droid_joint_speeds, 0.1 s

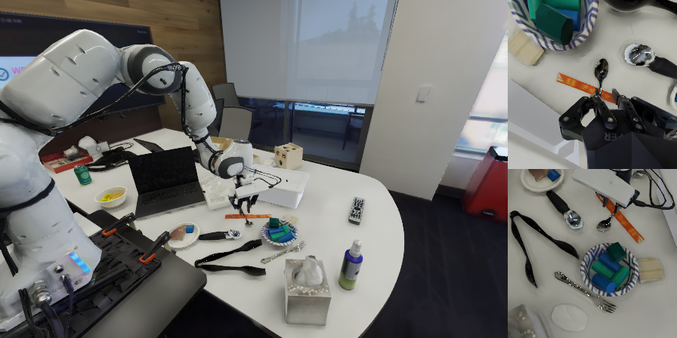R joints -18 53 1 -108 -1 160 -71, 564 -168 53, -2 1 -100, -80 60 2, 35. Camera -64 -622 671, 75 47 -46, 51 -86 -4

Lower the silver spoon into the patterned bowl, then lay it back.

[0.02, 0.15, -0.01, 0.09, 0.00, 0.07, 0.01, 0.72]
